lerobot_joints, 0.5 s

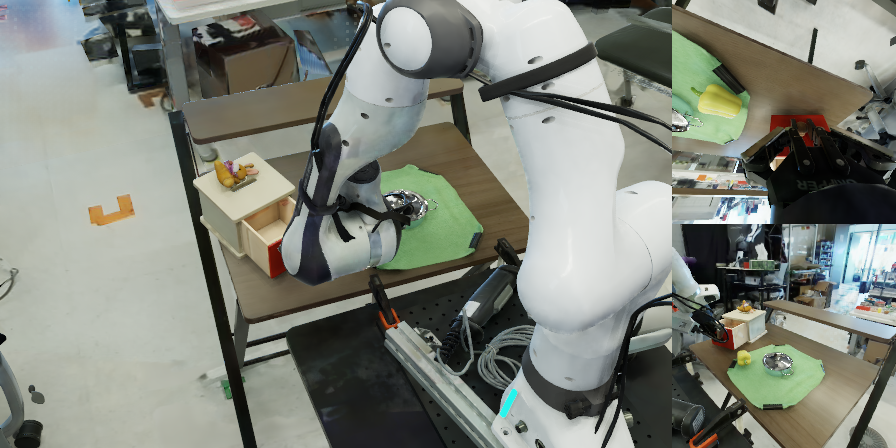R joints 22 37 11 -142 22 207 -16, 477 243 55, 41 16 -90, -37 93 0, 24. Camera -466 493 1044, 69 -23 -68, -32 -95 0
{"j1.pos": 21.6, "j2.pos": 37.4, "j3.pos": 10.8, "j4.pos": -142.1, "j5.pos": 22.3, "j6.pos": 207.2, "j7.pos": -15.5, "grip.pos": 27}

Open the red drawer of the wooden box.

{"j1.pos": 22.4, "j2.pos": 35.1, "j3.pos": 9.7, "j4.pos": -145.9, "j5.pos": 19.8, "j6.pos": 207.3, "j7.pos": -12.5, "grip.pos": 0}
